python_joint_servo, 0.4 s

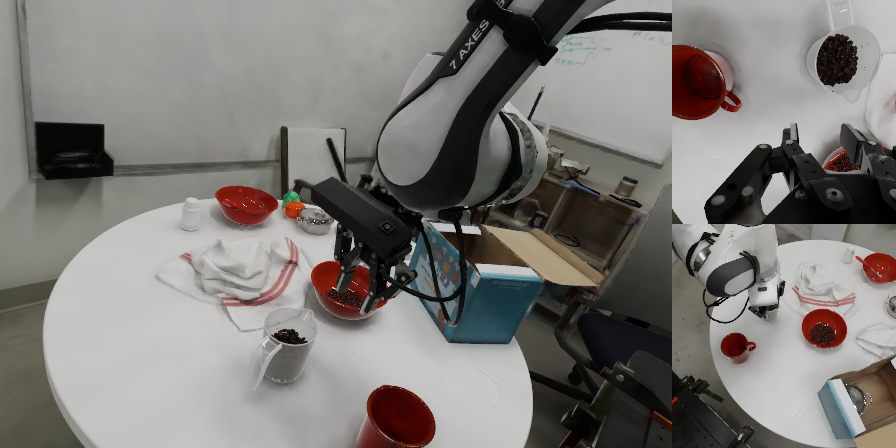R joints 27 31 -14 -134 27 168 79, 514 73 154, 9 1 -100, 100 -1 9, 42. Camera 247 497 485, 57 -71 -41, -69 -69 24
arm.servo_j([0.464, 0.544, -0.246, -2.341, 0.469, 2.938, 1.385])
arm.gripper.move(0.042)

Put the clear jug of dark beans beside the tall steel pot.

arm.servo_j([0.604, 0.631, -0.297, -2.265, 0.502, 2.938, 1.590])
